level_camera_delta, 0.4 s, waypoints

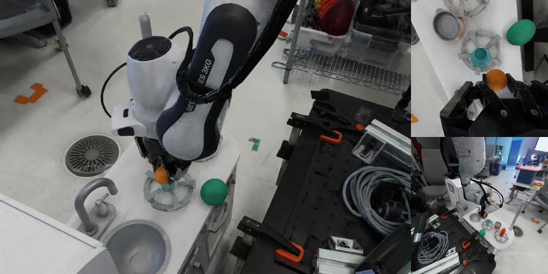R -94 688 485, -2 100 0, 77 1 -63, 42. Camera 820, 0 76 65, 100 0 0

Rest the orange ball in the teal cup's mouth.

R494506530500497500460
